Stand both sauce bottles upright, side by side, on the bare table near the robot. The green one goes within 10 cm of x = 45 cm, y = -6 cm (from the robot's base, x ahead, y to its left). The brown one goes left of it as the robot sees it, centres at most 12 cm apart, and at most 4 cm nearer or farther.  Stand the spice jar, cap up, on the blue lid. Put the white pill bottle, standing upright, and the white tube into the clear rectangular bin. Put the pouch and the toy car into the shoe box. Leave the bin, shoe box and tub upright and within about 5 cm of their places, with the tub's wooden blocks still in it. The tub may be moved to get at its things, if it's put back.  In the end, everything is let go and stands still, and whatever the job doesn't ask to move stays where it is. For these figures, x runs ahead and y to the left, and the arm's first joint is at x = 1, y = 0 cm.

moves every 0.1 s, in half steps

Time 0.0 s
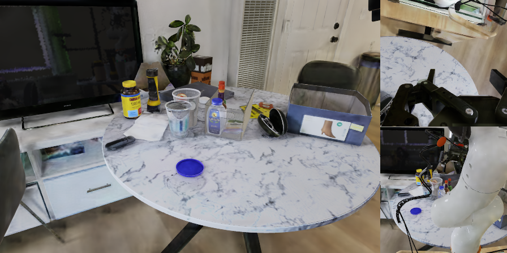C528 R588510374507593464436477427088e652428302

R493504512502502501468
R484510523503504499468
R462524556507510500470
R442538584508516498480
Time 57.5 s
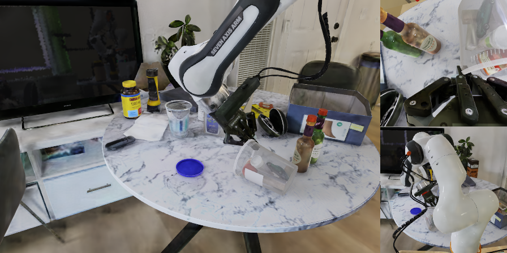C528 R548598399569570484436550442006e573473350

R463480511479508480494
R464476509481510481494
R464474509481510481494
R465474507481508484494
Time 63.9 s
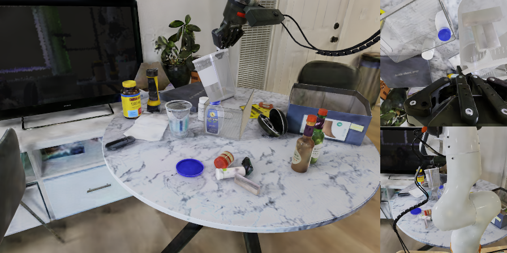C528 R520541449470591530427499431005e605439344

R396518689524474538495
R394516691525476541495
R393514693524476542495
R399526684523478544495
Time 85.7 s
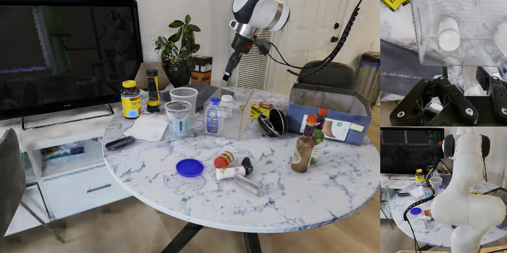C528 R535571486469594512466501406051e604469377

R487496312495468478500
R487506301497466477500
R491506301499464478500
R495502303501464479500
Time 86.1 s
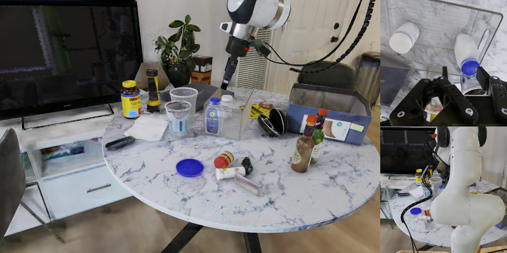C528 R529572458477597505481500402051e602456365

R494498308502464480500
R492496311502466480500
R489496313502466480500
R485494316502468480500
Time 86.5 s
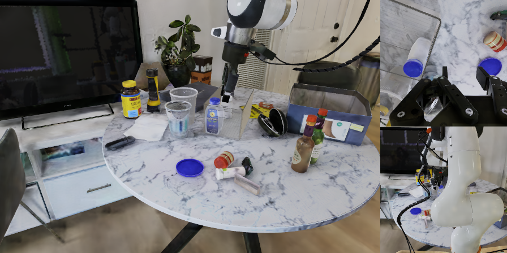C528 R526573429486599501498500400051e602446353

R483494319503468483500
R481500323503468483500
R480508327503466483500
R482534351502470485500
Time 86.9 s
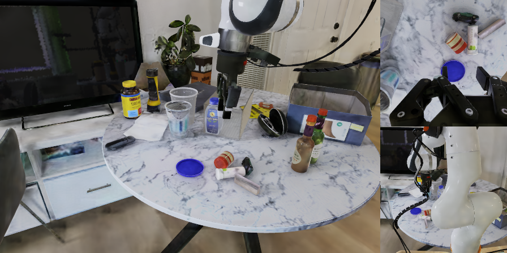C528 R522574400495600499515499401051e602440343

R483558378503474488500
R486590422503484490500
R489612456503490495500
R488628488504494498500
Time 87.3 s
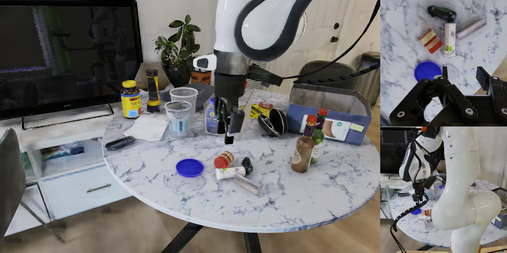C528 R521584384500600499523499403051e598442341

R487636506
R484614516
R480588518
R474554520
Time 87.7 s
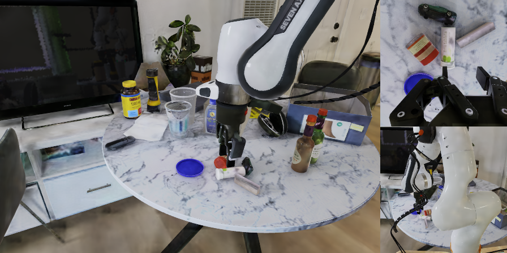C528 R523600383500600499523499403051e591448345

R469528521
R469514521
R472508520
R474510520
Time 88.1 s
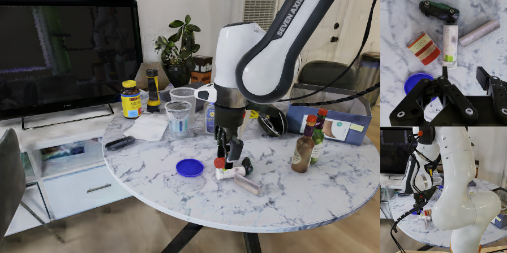C528 R522601384500600499524500403051e590450346

R478510517
R484512511
R491508507
R499504502
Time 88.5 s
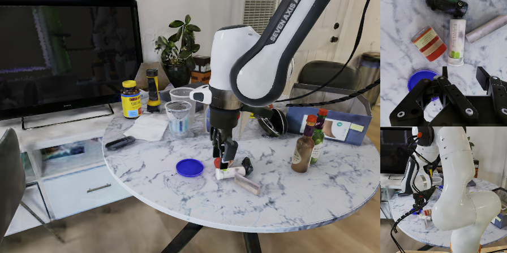C528 R519603386499600500524501403051e588452347

hold
R504494498
R504492498
R504492498
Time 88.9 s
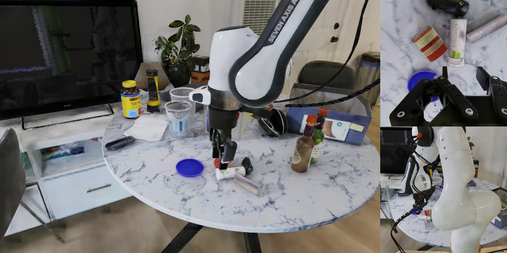C528 R519603386500600500524500403051e588452348

R504494498
R504494498
R504494498
R504494498
R504494498
R504504498
R504518498
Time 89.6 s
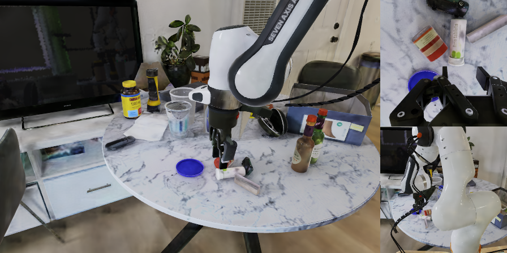C528 R519603386500600500524500403051e588452348

R505536499
R504554500
R503568502
R497578505
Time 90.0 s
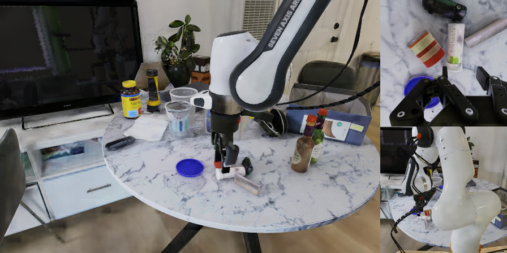C528 R521607385502600499524499403051e586454348

R490574508501498503500
R484566511
R481550512501498505500
R481534512503498507500
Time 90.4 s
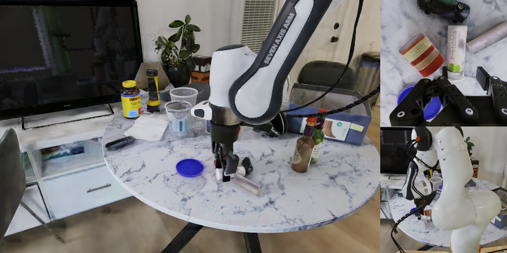C528 R522613385503600499525498403051e584458350

R484524511503498507500
R484520511503498507500
R487518511501498505460
R487520511501498505460
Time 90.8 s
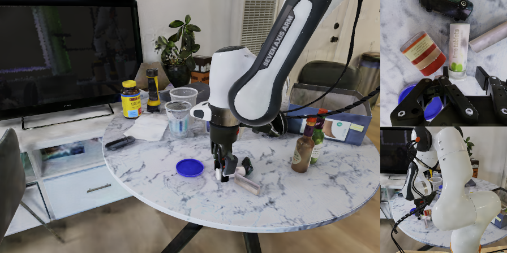C528 R521614385502600499525499403044e583459351

R490518508502498504460
R494516506501498503460
R498512503501498503468
R499512502500500500468
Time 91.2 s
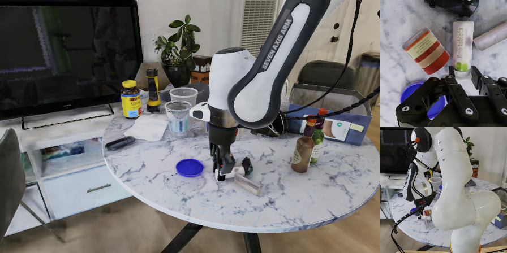C528 R520615386500600500525500403032e583460351

R500512500500500500468
R503512499
R503512499
R503512499
R503512499
R503512499
R503512499
R503512499
R503512499
R503512499
R503512499
R503512499
R503512499
R503512499
R503512499
R503512499
R503512499
R503512499
R503496499
R503480499
R505434503
R507388509
R511336516
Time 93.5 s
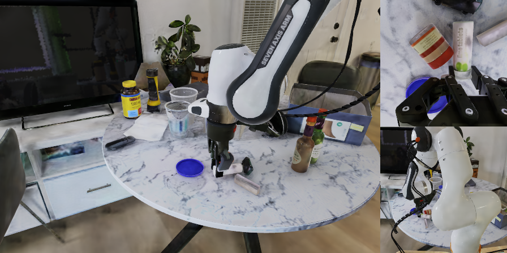C528 R518610388499600501525502403032e585457350

R520296521
R530280532
R539280540495498497490
R550318572492494498490
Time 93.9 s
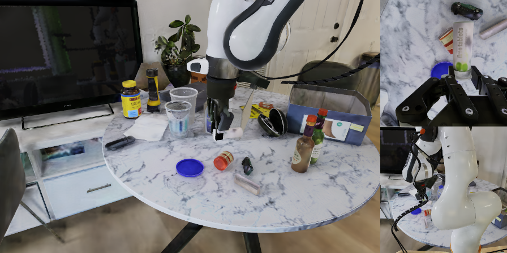C528 R518583398499600503525503403032e595446346

R554356600492492498490
R554410628492488498490
R551450645492488498490
R544478652492488498490
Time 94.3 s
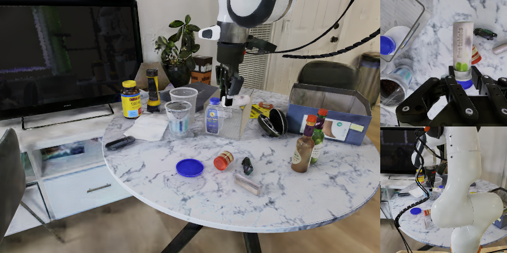C528 R526569420500600504530504405032e602443349

R533492658489488498490
R524498662489486498490
R518496665490486501490
R514500663490486501490
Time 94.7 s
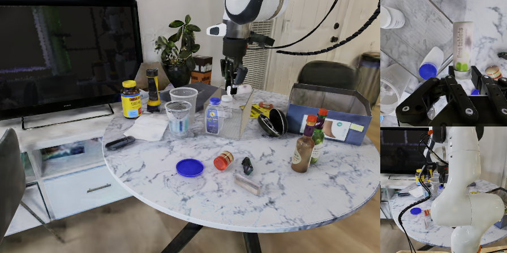C528 R534570446501600504535503406032e601452360

R512504659490486501490
R504538626492488502490
R494568595491492504490
R486600550491494504490
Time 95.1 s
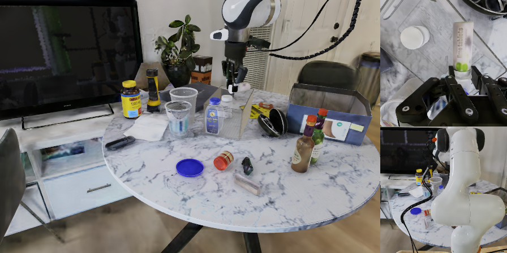C528 R538578466502600503540502408032e599465372

R480616521491496504490
R475618506492498505490
R475614503496498507490
R475592503497498505490
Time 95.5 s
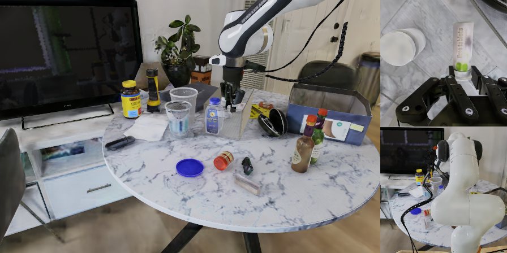C528 R538600467503600501540499409032e596479378

R475574503499498506490
R475550506499500506490
R475534506499500506490
R477520507499500506490
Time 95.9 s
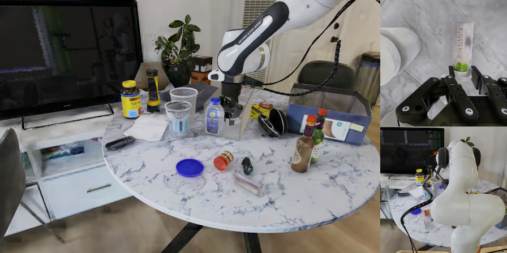C528 R538612467503600500541499409032e594487380

R478514505499500506490
R478500505499500506490
R480498502
R482498499
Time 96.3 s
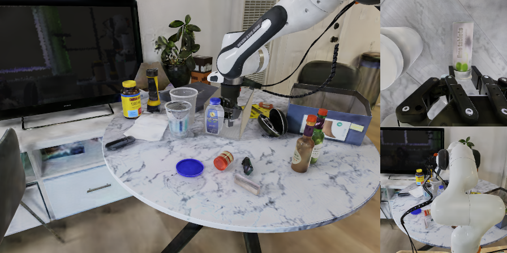C528 R537613468502600501541500409032e594489380

R483498497
R483498497
R483498497
R484496495
R487496494
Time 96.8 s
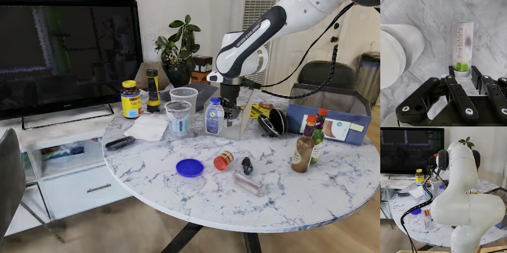C528 R536613468501600501540500409032e594490380

R491496495
R496498495
R499498497
R502498497
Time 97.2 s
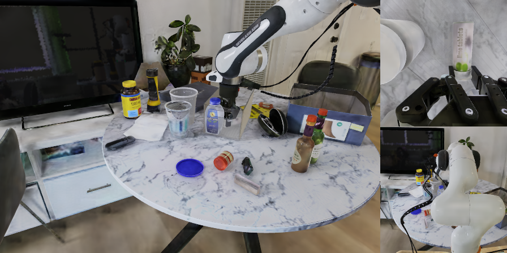C528 R535613468500600500541500409032e594490380

R502498497
R502498497
R502498497
R502498497
R504498498
R504498498
R504498498
R503498499
R503498499498500499514
R503498499500500500511
R502498501500500500511
